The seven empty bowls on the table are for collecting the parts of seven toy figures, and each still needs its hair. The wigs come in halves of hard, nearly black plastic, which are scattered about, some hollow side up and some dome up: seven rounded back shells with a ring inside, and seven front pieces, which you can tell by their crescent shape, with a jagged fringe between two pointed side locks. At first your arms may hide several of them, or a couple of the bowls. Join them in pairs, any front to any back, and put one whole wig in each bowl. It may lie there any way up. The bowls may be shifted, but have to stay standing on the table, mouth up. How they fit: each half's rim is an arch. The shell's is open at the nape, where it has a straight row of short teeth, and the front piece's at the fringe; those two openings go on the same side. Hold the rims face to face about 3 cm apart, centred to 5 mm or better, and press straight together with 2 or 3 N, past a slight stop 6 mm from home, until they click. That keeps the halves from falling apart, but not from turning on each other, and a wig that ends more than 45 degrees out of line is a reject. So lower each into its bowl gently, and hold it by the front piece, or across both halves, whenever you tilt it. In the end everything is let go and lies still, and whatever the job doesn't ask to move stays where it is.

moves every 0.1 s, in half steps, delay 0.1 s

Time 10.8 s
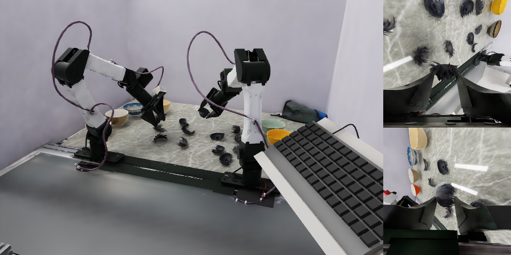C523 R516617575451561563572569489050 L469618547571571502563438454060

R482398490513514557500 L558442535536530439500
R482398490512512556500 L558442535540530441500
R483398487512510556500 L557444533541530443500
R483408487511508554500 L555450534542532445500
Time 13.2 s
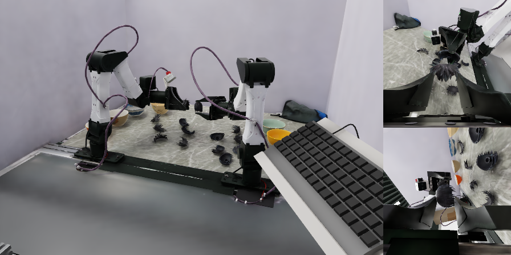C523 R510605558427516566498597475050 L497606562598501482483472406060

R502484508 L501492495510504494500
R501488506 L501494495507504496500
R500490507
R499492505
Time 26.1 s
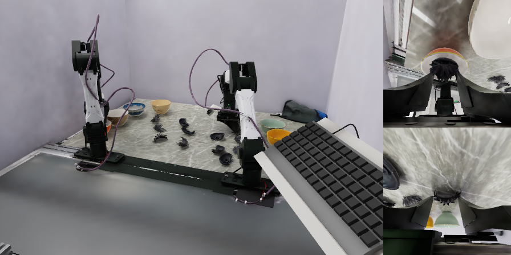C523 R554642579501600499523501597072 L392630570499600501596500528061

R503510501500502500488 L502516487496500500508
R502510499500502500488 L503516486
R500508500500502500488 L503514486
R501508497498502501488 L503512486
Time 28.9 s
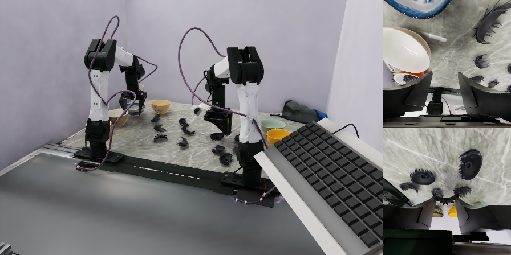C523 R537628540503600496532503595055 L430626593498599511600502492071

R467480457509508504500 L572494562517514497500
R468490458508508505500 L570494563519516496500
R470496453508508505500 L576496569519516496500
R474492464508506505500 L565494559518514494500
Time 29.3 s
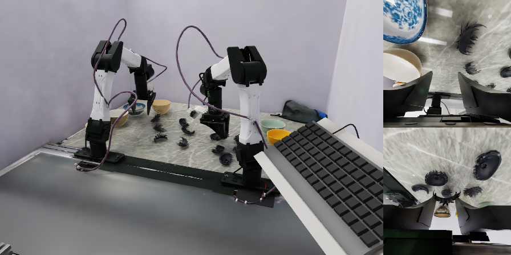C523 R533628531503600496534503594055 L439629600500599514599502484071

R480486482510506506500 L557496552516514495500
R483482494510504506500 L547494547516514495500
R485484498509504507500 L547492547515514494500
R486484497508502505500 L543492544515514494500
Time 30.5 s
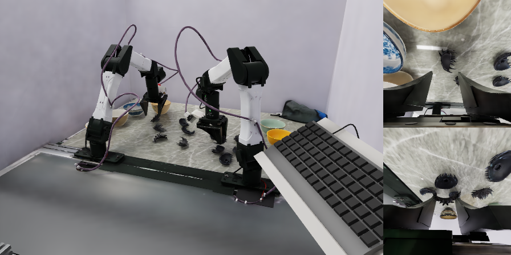C523 R531630526503600497538502592055 L451634609504598520596502473071

R492482502506498506500 L523482523510508494500
R497488502 L522480522510506494500
R498496501 L521480520510506494500
L520480518509506495500
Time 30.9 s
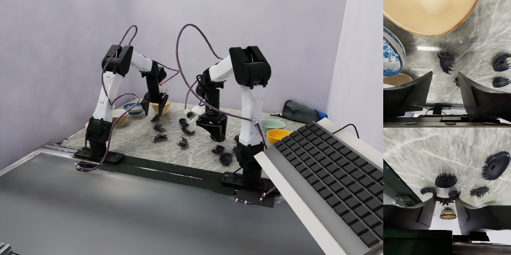C523 R530628526501600500538499593055 L452635610504598521596502472071

L519480517509506495500
L515484514507504496500
L507492508
hold
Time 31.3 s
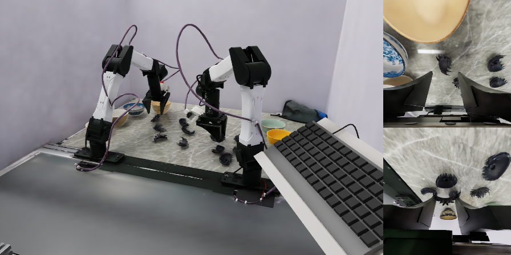C523 R529628526500600500538500593055 L455632612506597525595502470071

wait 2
R500502500499504498500 L496510498
R499506503499508498500 L496520498
R499514503499510498500 L493542497
R499522503499514498500 L490564492
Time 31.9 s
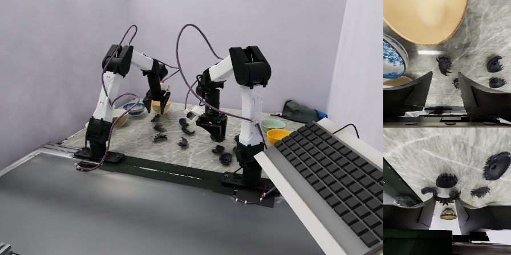C523 R530628526500600499538500592055 L455632613507596526595501469071

R499528503502512499500 L488574484
R499534503502510499500 L491574485494500501500
R501542502502508499500 L493558488
R503548498499506498500 L494544490
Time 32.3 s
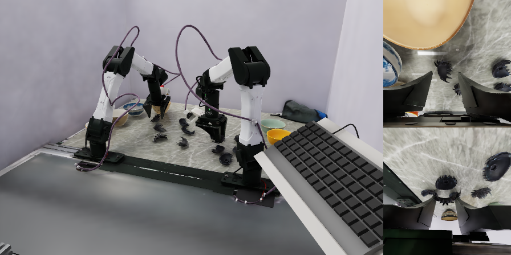C523 R529630526500600500541500591055 L455639613507596527595501469071

R503552498499506498500 L493532488
R503554498 L492528486494500501500
R502546499 L490528483492500502494
R502538499 L489528478490500503494
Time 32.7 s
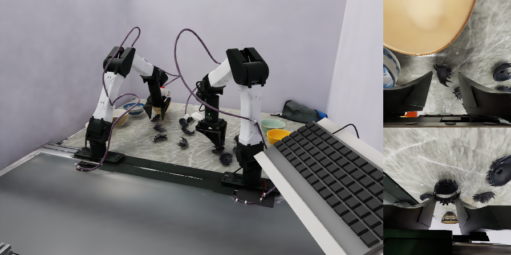C523 R529635526500600500541500591055 L455640614508596528595501469070

R502530499 L489528478490500503488
R503524498 L489528478490500503488
R503524498 L489518481492500502488
R503524498 L492504486494500501488
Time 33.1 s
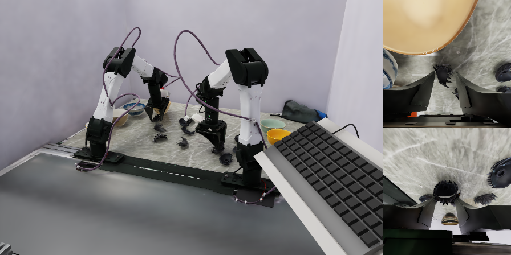C523 R529636526500600500541500591055 L455642613508596527595501469057

R503516498 L498468492497500499488
R503510498 L500440496501500497488
R503488498 L513418487507502491488
R503468498 L526396485513504483494
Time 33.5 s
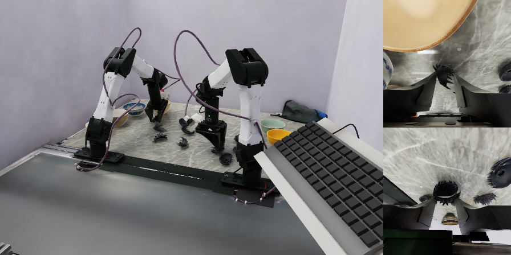C523 R529636526500600500542500591055 L454643611507597523595501468046

R511440496499508498500 L548382479526510470494
R519416493500510500500 L560380469533512462494
R545412485502520499500 L567400460532516460504
R567418472502528499500 L569416468529516459500
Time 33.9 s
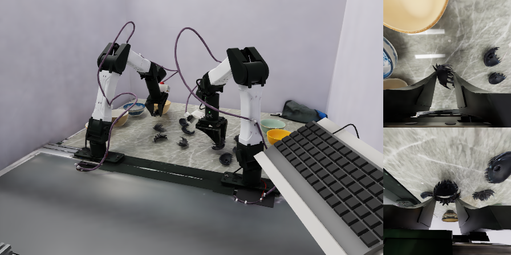C523 R530631527500600500544500590055 L458632606517594530593494464046

R577434461499530498500 L563428481527512463500
R581446456496532498500 L559432486525512464500
R583456455496532498500 L557428487527512463500
R586462453496534498500 L561422485527512463500
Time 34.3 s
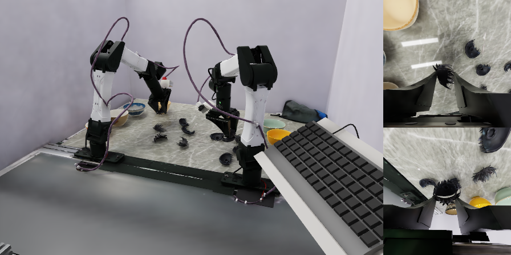C523 R541621524500600501557499582055 L465627601532588535588485456046

R568472457496526498500 L549428489523508468500
R567476453495524499500 L550426491523508468500
R569478452495522499500 L551428488523510465500
R581476449495526499500 L553428480523512465500
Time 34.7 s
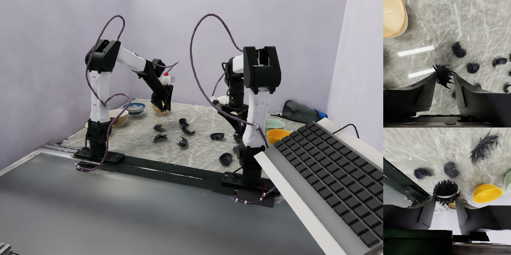C523 R552616520500600502570499571055 L471622598544581540584479449046

R567480456495520499500 L546430484521510469500
R564478455495518499500 L550424486522512466500
R565478457495518499500 L550424486523512465500
R577474454497524499500 L552424478522514463500
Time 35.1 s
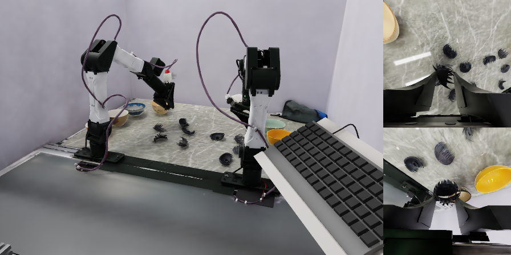C523 R563614516500600501580500560055 L475618595554573542578475443046

R565474461499520498500 L547428481520512467500
R564474467499518498500 L551420481521514464500
R568474469501520497500 L553418480522516463500
R577474468502524499500 L555418474524518462500
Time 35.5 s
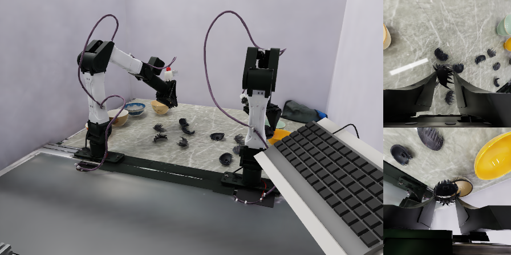C523 R574612510500600499588501547055 L481613592564564542571471436046

R583490464501530497500 L564408467527522459500
R581504468499530498500 L569398463530526452500
R557510478497520499500 L558406472527520459500
R543512486497514499500 L560402469527524456500
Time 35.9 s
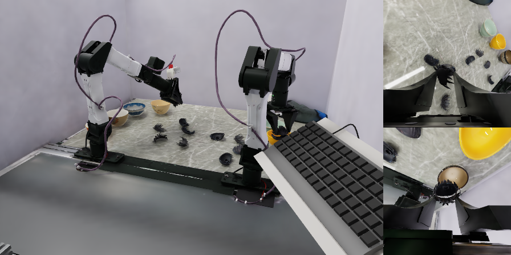C523 R586611505500600500596500529055 L488608587576552539560467427046

R532508495501508497500 L563398465529526455500
R524504497 L570392454531532451500
R518502499 L573384447532536448500
R510500501 L573384447534538447500
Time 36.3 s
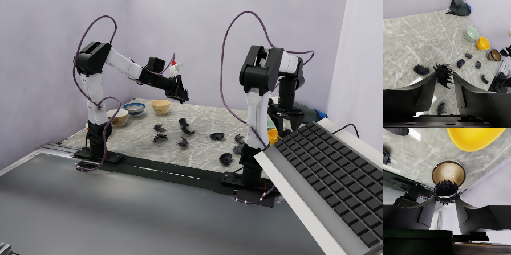C523 R590613503499600499597501523055 L496602582587537533546467418046

R507500500 L570388449534536447500
R507500500 L551412460527528459500
R507500500 L546442463524526462500
R505500501 L542466465522526466500
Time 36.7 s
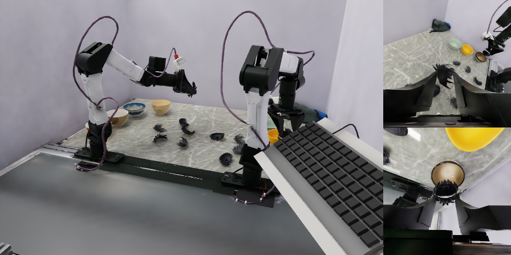C523 R591613503500600500597500523055 L505592577596517523527471408046

R504498500 L540476465518524468500
R503498501 L536478467518524471500
L529468471518520471500
L522462475519518473500
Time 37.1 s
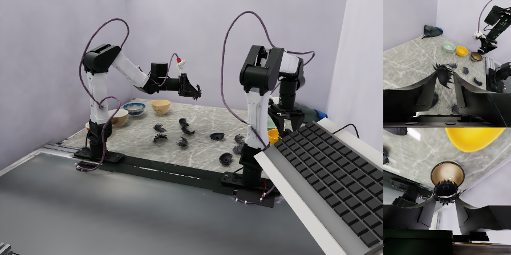C523 R591613503499600499597501524055 L511593573599505513514476404046

L520468474515516475500
L518472475513514478500
L514474480510512482500
L512478481509510483500
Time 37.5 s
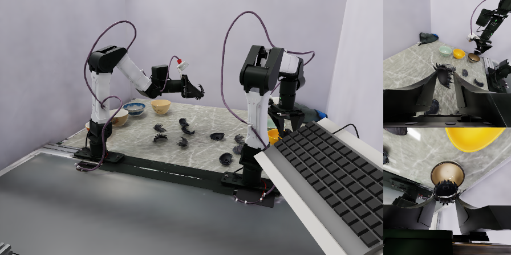C523 R591613503499600499597501524055 L514593571600497506505481402046

L512478481507510484500
L510480482506508487500
L507480484503508489500
L502478487502504492500
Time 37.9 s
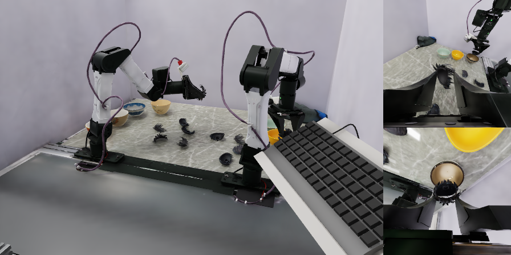C523 R591613504500600500597500524055 L516593570600493503502484401046

L501478490502504492500
L502482492500502493500
L502482492500502493500
L500486493
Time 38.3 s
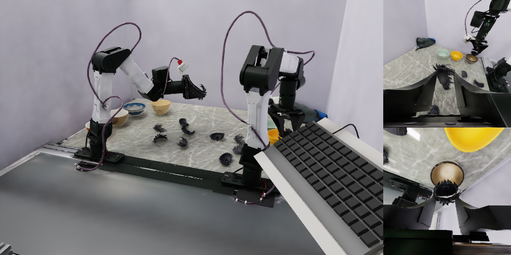C523 R591613504500600500597500524055 L516592569600491501500485401046

L500490496
L499496498
hold
hold
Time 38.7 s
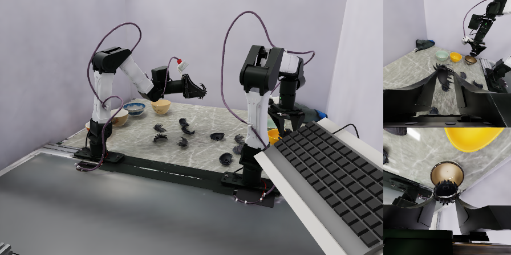C523 R591613504500600500597500524055 L516590568599489501499485401046

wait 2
R502512499
R502524499
R504552500
R502582496
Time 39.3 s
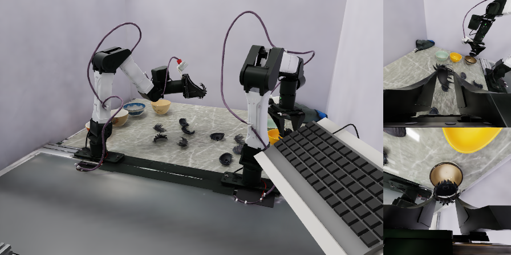C523 R592613504501600501597499524055 L516590568599489501499485401046

R500574493
R502574496
R505572501
R502570499
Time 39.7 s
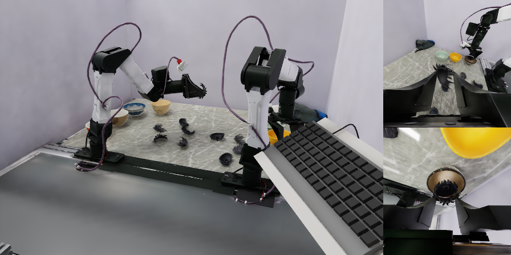C523 R592623504500600500597500523055 L516590568599489501499485401046

R500564496
R501542497
R501530497
R498522492498500501514
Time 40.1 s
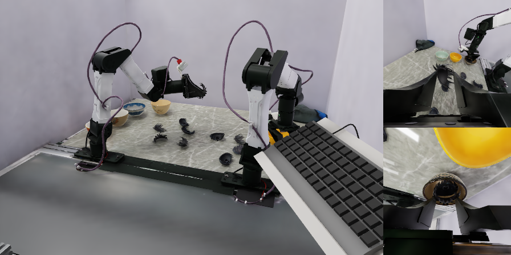C523 R593630505501600501597499523055 L516590568599489501499485401046

R494520490498500504514
R492518486496500505512
R491518485496500505500
R489518486496500505500
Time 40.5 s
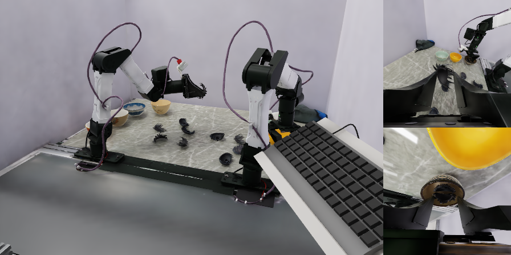C523 R593630505502600502597498523068 L516590568599489501499485401046

R489518486496500505500
R490514487496498505500
R494498494
R498482497
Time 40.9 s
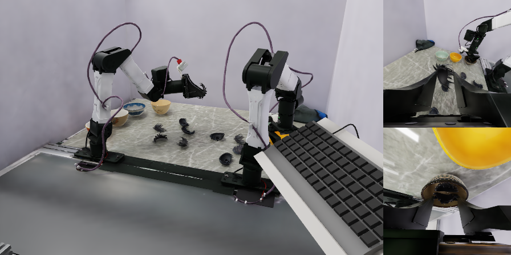C523 R592632504500600500597500523068 L516590568599489501499485401046

R497454499
R497426502500502500500
R491410512508508498512
R482406520517516497512
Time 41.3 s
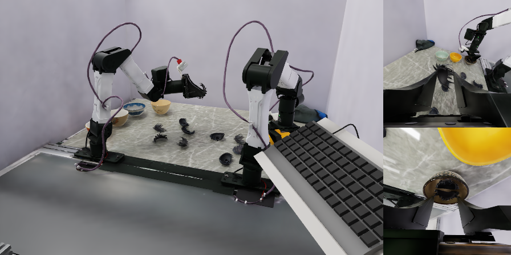C523 R592630503499600498597501523068 L516590568599489501499485401046

R462422525527528498509
R445436533533536501500
R438446544539542507500
R437450551543544509500
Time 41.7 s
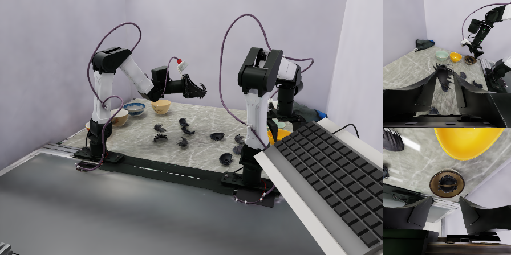C523 R590618507503600509599496513080 L516590568599489501499485401046

R438456553543546514500
R439458557545544517500
R438460560546544519500
R438464560547542523500
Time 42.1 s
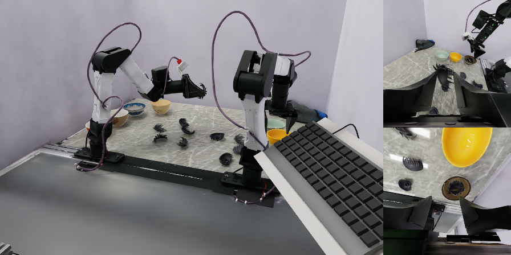C523 R582613513503596526600499493080 L516590568599489501499485401046

R436464561546540526500
R437462563548538530500
R438460565547534532500
R439458566548532534500
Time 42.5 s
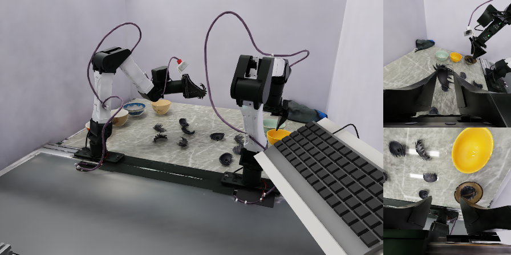C523 R574609519500590543597511477080 L516590568599489501499485401046

R439454569548528537500
R439454569546526538500
R437450570545524541500
R439448569544522543500
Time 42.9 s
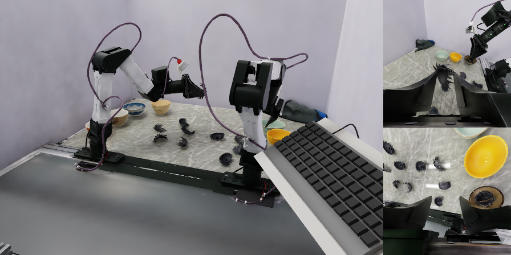C523 R567607525495583556591528468080 L516590568599489501499485401046

R439446569544518546500
R439442569545516548500
R437440570543512549500
R436438568541508550500
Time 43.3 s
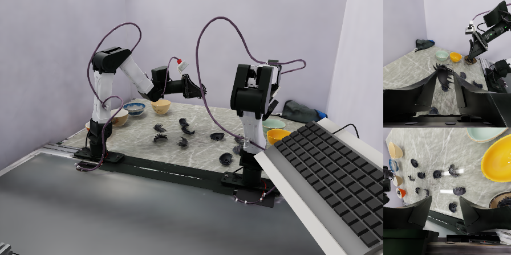C523 R560604532487572568580549464080 L516590568599489501499485401046

R436434568540506551500
R437432566540502551500
R436430564536500553500
R436430564535496554500
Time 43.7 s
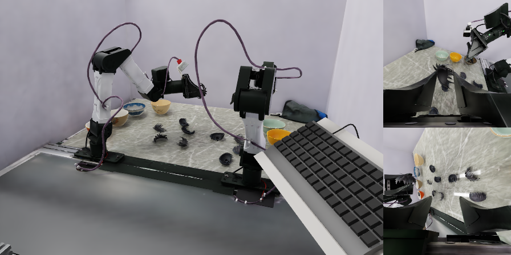C523 R552601539476559577565569467080 L516590568599489501499485401046

R436430564532494553500
R434432561530490554500
R434430558527488554500
R435428555527486554500
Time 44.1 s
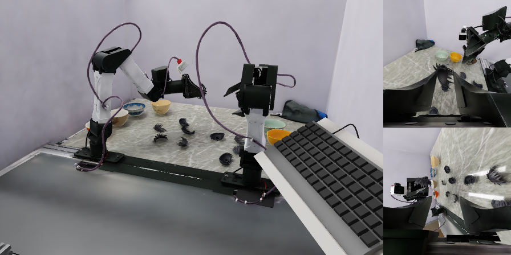C523 R543597548463543582543586475080 L516590568599489501499485401046

R434434553526482555500
R433440552523480554500
R431448548522478552500
R437448542521476548500
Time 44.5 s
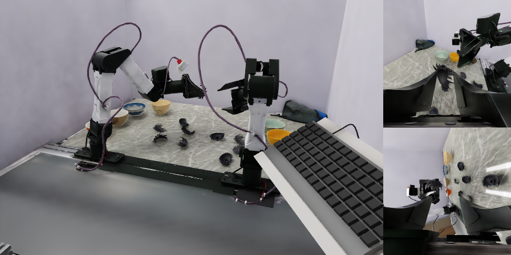C523 R535595556450529581522595479080 L516590568599489501499485401046

R449446528523480538500
R456444519520480534500
R459446513518480531500
R458452511517478529500
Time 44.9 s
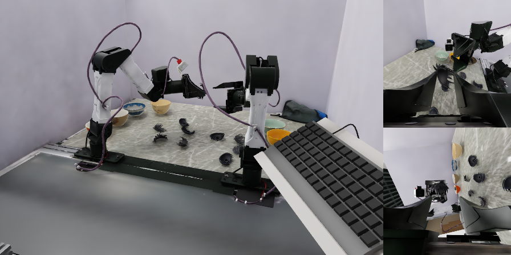C523 R529594561440518578505598482080 L516590568599489501499485401046

R465458507514482524500
R469456502515484521500
R469450500516484519500
R468454501514482520500
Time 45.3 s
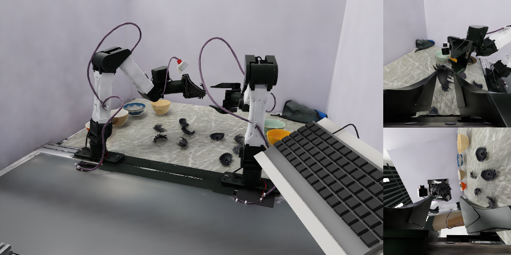C523 R526594563435511575495598481080 L516590568599489501499485401046

R469460502511482519500
R472460503512482516500
R476456503514484515500
R480450502517488509500
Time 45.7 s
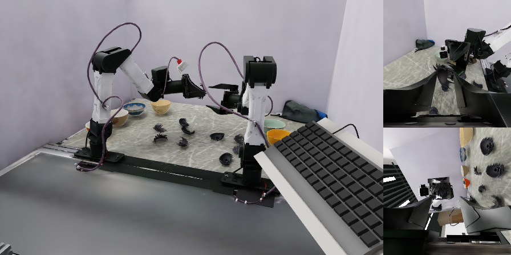C523 R523595563430507571488597479080 L516590568599489501499485401046

R484450500517490506500
R487452501518492503500
R487454501518494503500
R488456503515494502500
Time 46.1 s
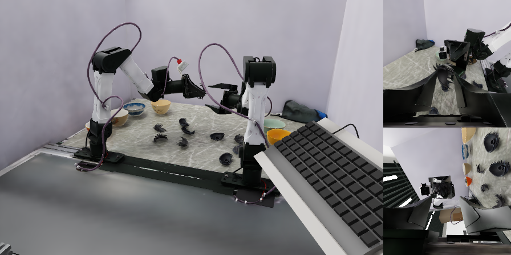C523 R522594563428504569486597479080 L516590568599489501499485401046

R489464502514496501500
R494478501509496499500
R497490499
hold
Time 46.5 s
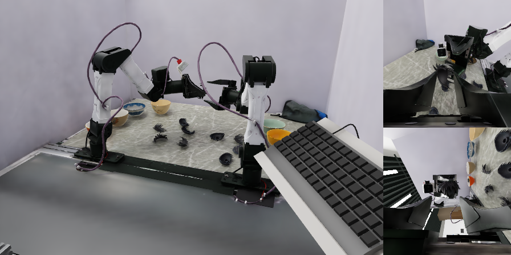C523 R521589564426499567485598485080 L516590568599489501499485401046

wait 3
R498502501 L503498498
R495504503498502501500 L508498498
R488506507 L515498494
R485506509 L518498491
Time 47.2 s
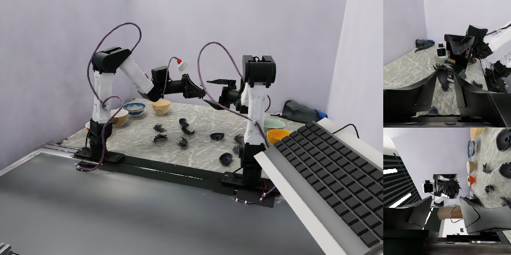C523 R520589564425499567486598486080 L516590568599489500499485401046

R487508510 L519498493
R490508515 L521496499
R491512517497506502500 L524496505
R494510517497506502500 L521494508
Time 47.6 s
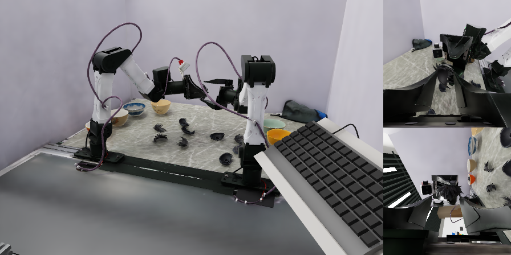C523 R517588563424499565486598486080 L517591565599489498496484401046

R496510516497506502500 L522494510
R498508515 L522492513
R501508513 L520492514
R502508511 L518494515
